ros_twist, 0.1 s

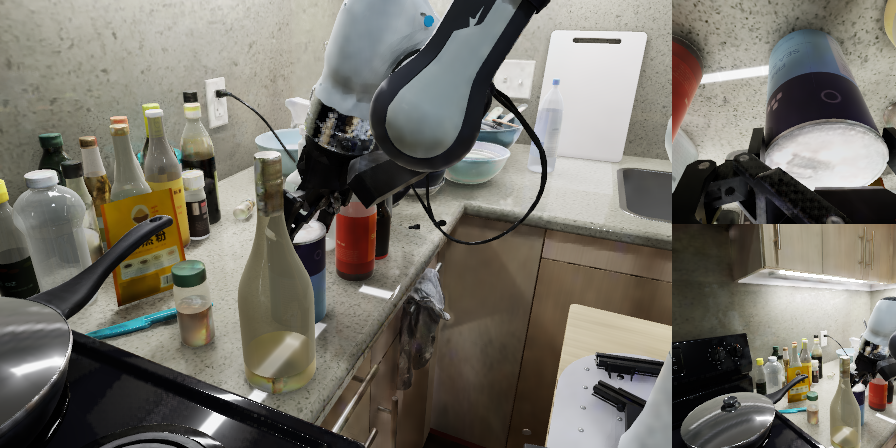R 486 -50 122, 36 -5 -93, 14 99 0, 84. Camera 159 469 422, 43 -81 -41, -88 -47 0

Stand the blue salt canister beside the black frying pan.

twist: {linear: {x: 0.000, y: 0.000, z: 0.000}, angular: {x: 0.00, y: 0.00, z: 0.00}}
gripper: {position: 0.045}
